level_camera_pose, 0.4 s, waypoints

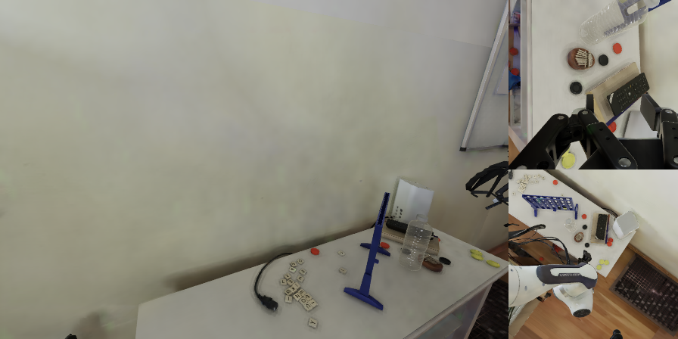R 753 318 553, -56 76 33, -32 -56 76, 55. Camera 539, 0 30 95, 100 -1 0
R688580388444576533468444576055

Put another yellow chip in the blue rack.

R714599389436566540536480591054
